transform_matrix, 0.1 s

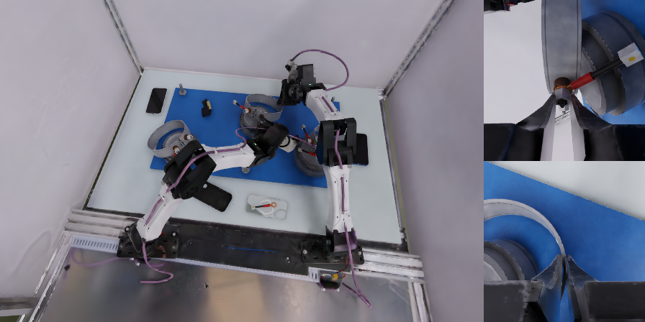R 604 -154 61, 59 43 -69, 30 -90 -31, 5. L 467 -74 109, 91 -12 -39, -36 23 -90, 15. Camera -149 -25 937, 47 3 -88, 3 -100 -1
right matrix: 0.754 0.297 0.586 0.604 0.020 -0.902 0.432 -0.154 0.656 -0.314 -0.686 0.061; gripper: 0.005
left matrix: -0.202 -0.355 0.913 0.467 -0.964 0.235 -0.122 -0.074 -0.171 -0.905 -0.390 0.109; gripper: 0.015

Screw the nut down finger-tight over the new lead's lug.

right matrix: 0.764 0.284 0.579 0.601 0.007 -0.901 0.433 -0.152 0.645 -0.327 -0.691 0.059; gripper: 0.000
left matrix: -0.210 -0.363 0.908 0.466 -0.964 0.232 -0.130 -0.075 -0.163 -0.902 -0.399 0.109; gripper: 0.054
